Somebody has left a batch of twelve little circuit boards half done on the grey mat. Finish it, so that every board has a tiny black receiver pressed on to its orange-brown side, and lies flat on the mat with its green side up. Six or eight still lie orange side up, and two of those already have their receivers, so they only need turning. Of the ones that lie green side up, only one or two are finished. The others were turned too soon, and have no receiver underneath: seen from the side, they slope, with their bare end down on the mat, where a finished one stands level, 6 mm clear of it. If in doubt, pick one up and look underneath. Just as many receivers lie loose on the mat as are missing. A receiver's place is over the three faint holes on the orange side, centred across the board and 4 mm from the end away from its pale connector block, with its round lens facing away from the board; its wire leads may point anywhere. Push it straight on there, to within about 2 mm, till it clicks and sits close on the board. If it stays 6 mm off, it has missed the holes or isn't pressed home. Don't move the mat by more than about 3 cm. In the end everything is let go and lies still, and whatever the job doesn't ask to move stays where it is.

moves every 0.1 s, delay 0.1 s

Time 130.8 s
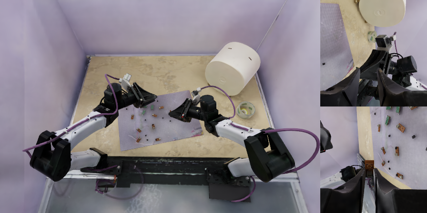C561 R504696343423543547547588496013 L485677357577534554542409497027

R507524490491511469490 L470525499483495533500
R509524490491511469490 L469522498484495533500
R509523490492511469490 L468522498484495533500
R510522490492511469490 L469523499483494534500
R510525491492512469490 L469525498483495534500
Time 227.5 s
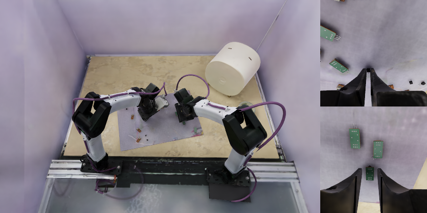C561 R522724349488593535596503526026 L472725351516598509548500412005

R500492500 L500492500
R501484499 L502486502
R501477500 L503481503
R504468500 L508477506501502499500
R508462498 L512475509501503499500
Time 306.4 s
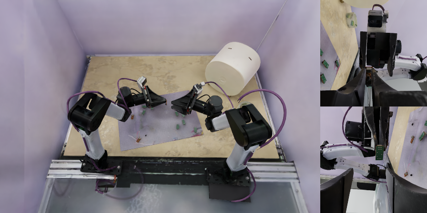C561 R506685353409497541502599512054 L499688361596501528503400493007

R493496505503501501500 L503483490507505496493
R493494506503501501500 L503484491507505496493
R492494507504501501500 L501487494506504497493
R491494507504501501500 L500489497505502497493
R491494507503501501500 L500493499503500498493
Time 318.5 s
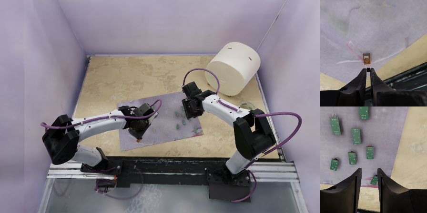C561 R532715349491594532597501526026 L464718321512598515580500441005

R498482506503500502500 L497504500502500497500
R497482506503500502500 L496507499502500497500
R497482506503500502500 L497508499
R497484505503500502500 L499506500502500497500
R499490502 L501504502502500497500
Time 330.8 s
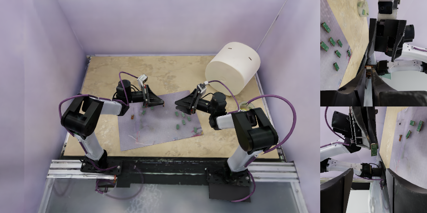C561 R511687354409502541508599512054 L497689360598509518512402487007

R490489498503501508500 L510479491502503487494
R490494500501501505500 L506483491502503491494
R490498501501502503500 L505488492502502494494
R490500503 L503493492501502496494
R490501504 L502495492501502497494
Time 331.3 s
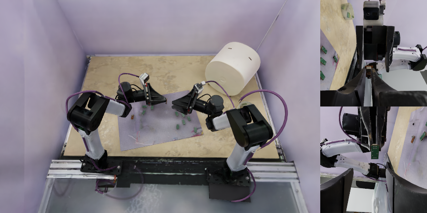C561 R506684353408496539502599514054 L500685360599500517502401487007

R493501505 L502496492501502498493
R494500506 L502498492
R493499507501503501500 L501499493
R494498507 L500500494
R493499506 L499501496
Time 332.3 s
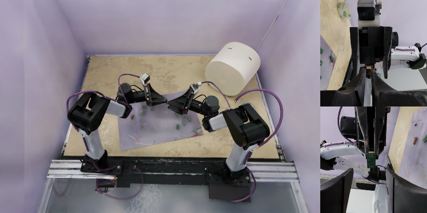C561 R502684353409496540501599514054 L500684358599498515500401486007

R498501506
R498501506
R498501506
R498501505
R499501504
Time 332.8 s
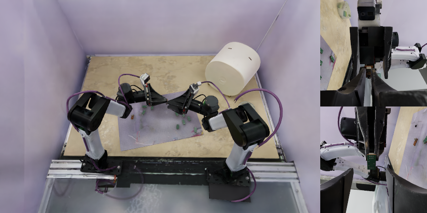C561 R502685353409496541501599514054 L500684358599498515500401486007

R499500502
hold
hold
hold
hold
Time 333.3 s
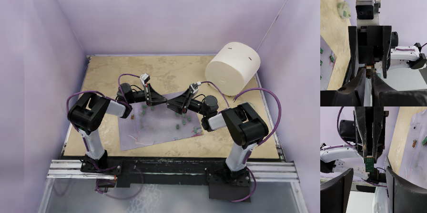C561 R501685354409496542502599514054 L500684358599498515500401486007

hold
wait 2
R500500500
R500500501
hold
R501500502500499500500
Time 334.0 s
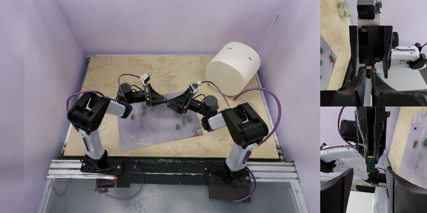C561 R501684354409495542501599514054 L500684358599498515500401487007

hold
R501501502
hold
hold
hold
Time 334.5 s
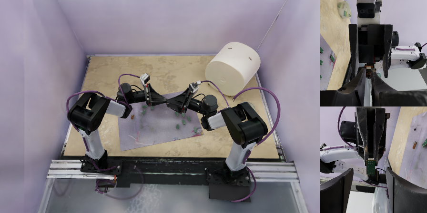C561 R501685355409495542501599514054 L500684358599498515500401487007

hold
hold
hold
hold
hold
hold
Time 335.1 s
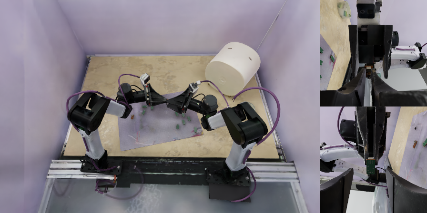C561 R501685355409495541501599515054 L500684358599498515500401487007

hold
R501500500500500501460
R501500500500500501460
R501500500500500500460
R501499500500500500484
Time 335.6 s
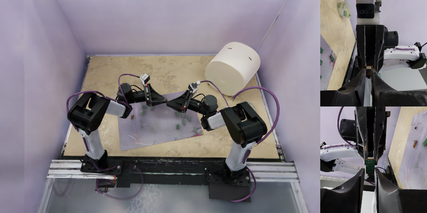C561 R501685355409495541501599514013 L500684358599498515500401487007

R501498500500500500488
R501498500500500500489
R501498500500500500489
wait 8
L500500500501500500521
L500500500501500500521
L500500500500500500519
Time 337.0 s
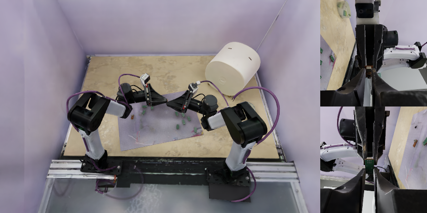C561 R502685355409495541501599514013 L500684358599498515500401486025

hold
R497502499
R498502499
R498501499
R498501499
R499501499 L499500500
R502502499 L496501500500500500509
R506502499 L493501501500500501509
R509504497500499497490 L486503502501501503506
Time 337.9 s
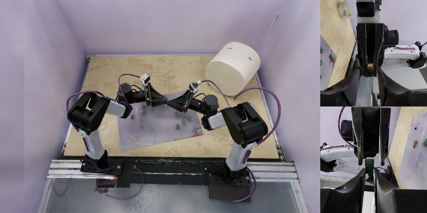C561 R502684355409495541501599514013 L500684358599498514500401486035

R512506494500499494490 L480504505501500506500
R515510491501499489490 L472508507502500510500
R516514487501499485490 L469513507501501515500
R513523482501498479490 L466520506501502520500
R512533479499498474490 L464524507501503524500
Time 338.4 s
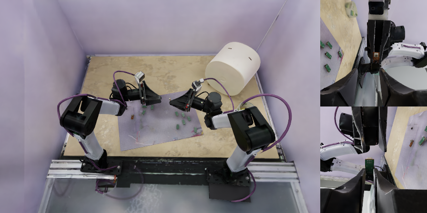C561 R505682354409501541510598519013 L491685360598508516511402482035

R510541477497498470490 L463527507501504527500
R509545476496498468490 L462531504500505529500
R508546477497498467490 L460536499498505531500
R507544478498498466490 L459539497497504532500
R507542478499498466490 L457540496497504533500
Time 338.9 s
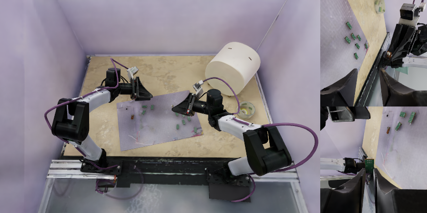C561 R507690346413531539540590519013 L478690366592537516540412474035

R509541479499499465490 L456540497497504533500
R510539480500499465490 L456541499497503533500
R512538481500500465490 L455542500497503533500
R513536481501500465490 L455542500497502533500
R514535482501500466490 L454539502497502533500
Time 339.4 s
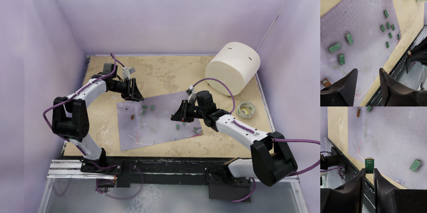C561 R507700338429560536569569521013 L465699367573566516567433468035

R514533483502500466490 L454537504498502533500
R515532485502500466490 L454536506498502533500
R515532487502500467490 L456535506499501532500
R515535488501501467490 L458534506499501531500
R517538490501501467490 L465533505499501530500
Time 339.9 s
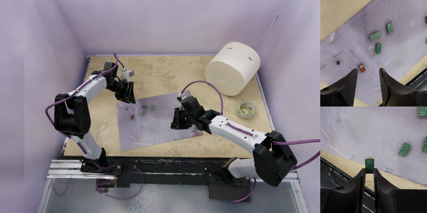C561 R507707331452580537587541526013 L451708370546587518585462464035

R517538491500501468490 L471533504499501528500
R517535495501501471490 L479533503499501526500
R516532498501501474490 L484532502499501523500
R515524500501502481490 L488526501499501517500
R514521500500502483490 L490527499498500515500
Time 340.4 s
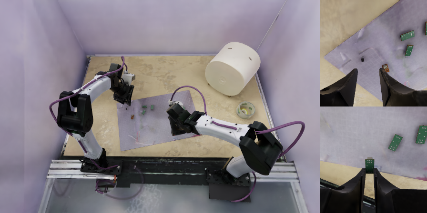C561 R508717328476590536595515527013 L445715372522595521591487462035

R512519500500502485490 L491526498497499513500
R510517500499501487490 L494525498496499511500
R510518498499501488490 L495525496495499510500
R511517498498501489490 L495524495495499508500
R510515498499501491490 L495522495495498507500
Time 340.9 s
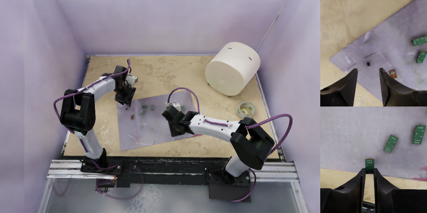C561 R510721329484592536596506527013 L444719372513597522592497460035

R508514498498501492490 L495521494495498506500
R509514498499501493490 L496521493494498505500
R508513498499501493490 L496520492494498504500
R507513499499501493490 L497519492493498504500
R507512499499501494490 L497518492494498504500
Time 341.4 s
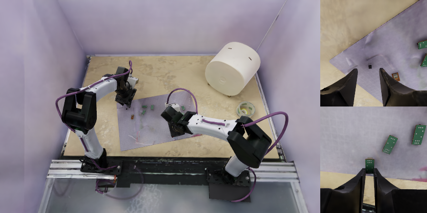C561 R510722329486592536596503527013 L443721372510597521592499460035

R506511499499501495490 L497517492494498503500
R506509500499501495490 L497515493494498503500
R506509500499501495490 L497515493494498503500
R506509500499501495490 L497514493494498503500
R506509500499501495490 L497514493495498503500
R506509499499501495490 L497512493495498502483
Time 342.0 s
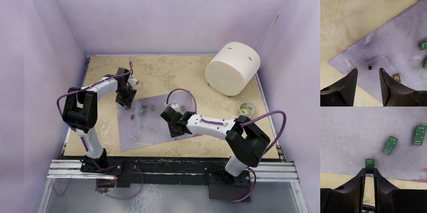C561 R510724329488593535596502527013 L443724372508598519592500460035

R505505499500501497490 L498507495497499502483
R503502499 L499503496498499501488
L500501497
L500500497
L499500497
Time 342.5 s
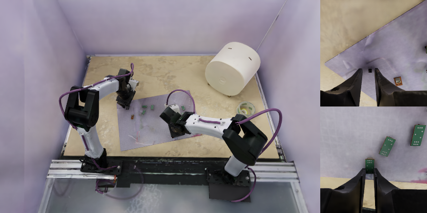C561 R511725329491593536596499526013 L443725371507598517592500461019

L499500498
hold
hold
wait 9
R501500499500500500514 L500500500500500500495
R501499500500500500514 L501500500500500500495
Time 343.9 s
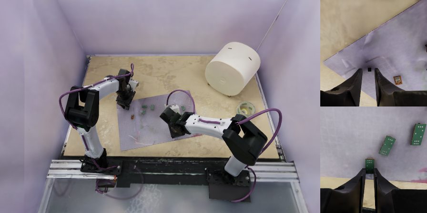C561 R511725329491593535597499526013 L443725370507598516592500462018

R500499500500500500513 L501500500500500500495
L500500500500500500495
L500500501500500500495
L500500500500500500495
L500500500500500500495
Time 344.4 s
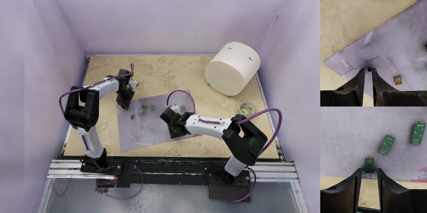C561 R511725328492593535596499526026 L443725370507598516592500462008

L500500500500500500495
L500500500500500500495
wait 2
L500500500500500500508
R499498501
R499498501 L500499501
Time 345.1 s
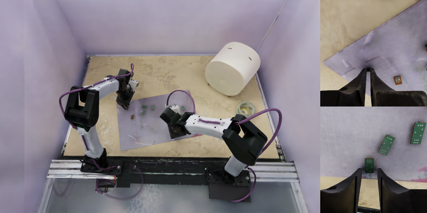C561 R512725328492593535596499526026 L443725370507598516592500462005

R499494501 L500495500
R499491501 L500492500
R498483501 L501485499
R497476502 L503479500502498499500
R496470503 L506472496503495499500
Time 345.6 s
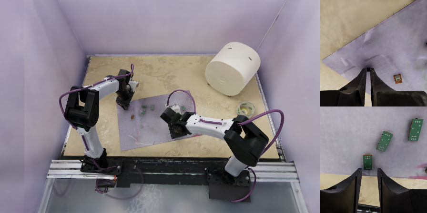C561 R512723328492594535596498526026 L442725368506599513592500462005

R496468503 L510466493504492498500
R498471502 L517463489507488498500
R500475501 L520465484507484497500
R500482500 L519477479506482497500
R500488500 L515488476504482498500
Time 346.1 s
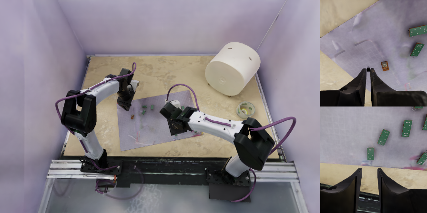C561 R511713328491593536596499526026 L448717363506598517596499471005

R500492500 L510495481503484499500
R499494501 L509497489504486499500
R497494502 L508497495506488498500
R496494503 L507497499507490497500
R495494504 L507494503507492497500
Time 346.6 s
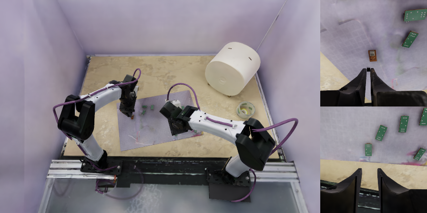C561 R512712328493594534596498526026 L450720354502599514599500485005

R495494504 L507494507507494497500
R495494504 L506496508507495498500
R497497502 L505498507507497498500
L504499506506497498500
L504498507506498498500
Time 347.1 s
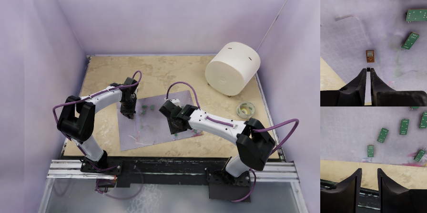C561 R511710329491593535596499526026 L451722353502599516599500489005

L504496508506498498500
L504495508506499498500
L504494508505499498500
L504494508505499498500
L504493507505499499500
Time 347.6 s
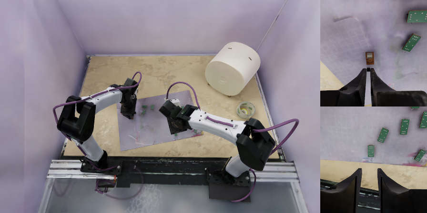C561 R511710329491593535596499526026 L451723353502599517599499490005

L503493507505499499500
L503493506505499499500
L502494505504499499500
L501495504503499499500
L500498502
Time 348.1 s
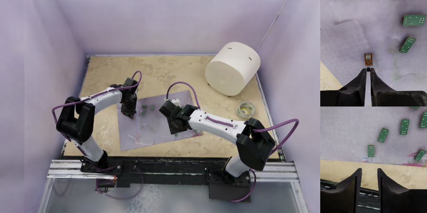C561 R511710329491593535597499526026 L452721355503598521600499491005

hold
hold
hold
L500501499499500500490
L500502499
L499503498
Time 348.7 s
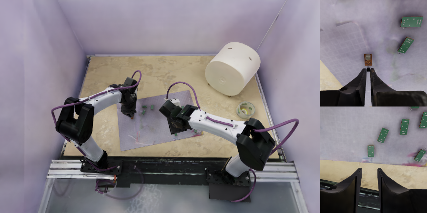C561 R511710329491593536597499526026 L452721355503598522600498491005

L499505498498500501496
L499507497497500501496
L499508497496501501496
L499510496496500502496
L499513496495500502496
L498514495494500502496
L498514495494501502496
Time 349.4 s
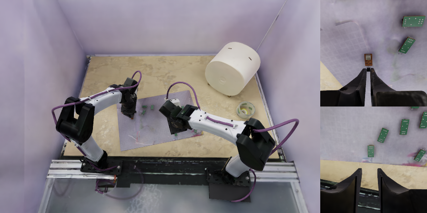C561 R511710329491593536597499526026 L452722355503598520600499491005

L498512495495501502496
L498510495495501502496
L498511494495501502496
L497512493495501502496
L497513492494501502496
L496515491494501502496
L496516490494501503496
L496516490493501503496
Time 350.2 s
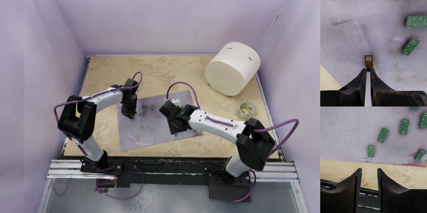C561 R511710329491593536597499526026 L451724354502598519600500491005

L496515490493501503496
L496515490493501503496
L496515490493500503496
L496514490493500503496
L496514490493501503496
L496514490493501503496
L496514490493501503496
L495513490494501503496
L496509491496501502496
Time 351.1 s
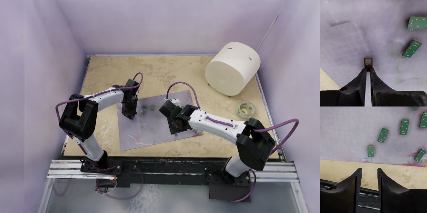C561 R511710329491593536597499526026 L451725354501599517600500491005

L496509492496501502496
L496506493497500501514
L497504494498500501506
L499496499501500500500
L502487505504500498500
L502485506505500498500
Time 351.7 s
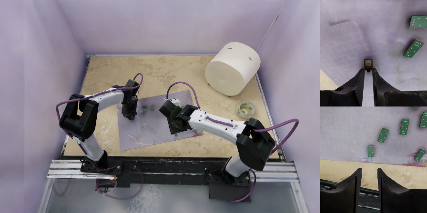C561 R511710329491593536597499526026 L451726354501599516600500491011

L502484507506500497500
L502484506506500497500
L502484506505500498500
L502485506505500498500
L502487506504500498500
L502487508505500498515
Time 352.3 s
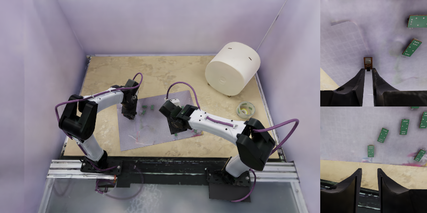C561 R511710329491593536597499526026 L451725354502599517600500491010

L502488510506500498515
L503489514508500499512
L503491516509500499500
L503492518509500499500
L503494517508500499500
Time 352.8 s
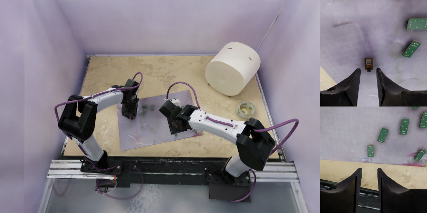C561 R511710329491593535597499526026 L451724356501598520600500491025

L502496515507500499500
L502498512505500500500
L501501509503500500500
L501502506
L501503506
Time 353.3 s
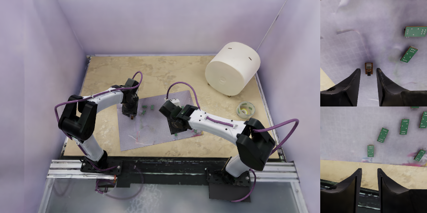C561 R511710329491593535597499526026 L452724357501597523600501492025

L501503505
L501503504
L500503504
L500503503
L500503504
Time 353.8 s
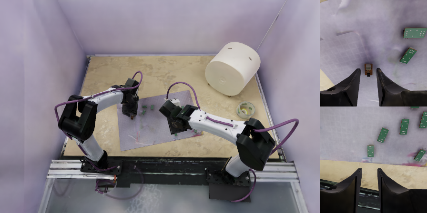C561 R511710329491593535597499526026 L452724358502597524600500492025

L500503503
L500502502
hold
hold
hold
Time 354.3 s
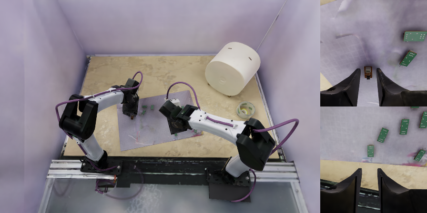C561 R511710329491593535597499526026 L452725359502597525600501492025

hold
hold
R500500500500500500529 L500500500499500501474
R500500500500500500529 L500500500499500501474
R500500500500500500520 L500499500499500501484
L499499500499500501493
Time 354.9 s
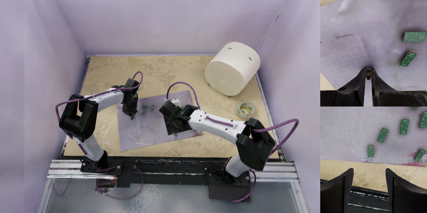C561 R511710329491593535597499526054 L452725359501597525600501492007

L499499500499500501493
L499499500499500501493
hold
R500499500
R500499501
R500498502500500503500
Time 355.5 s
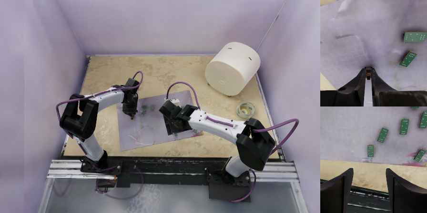C561 R511710329491593535597499526054 L452725359501597524600501492007

R500497503500500504500 L499498500
R500494504499500508500 L500495500
R497490507499500513500 L501491500501500499493
R496486511500500519500 L504485501501501496493
R494484512500500522500 L507479503502501494493
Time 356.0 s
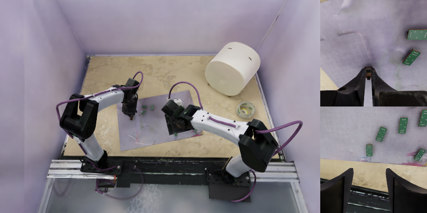C561 R513710329487593535597505524054 L451725358499598522600503492007

R492483513500499525500 L512471504503501489493
R489481514500498527500 L518465504503502485493
R487480515500497529500 L523462504504502479493
R486479514500497529500 L526460504504502475493
R485478514501496530500 L530463503503502470493
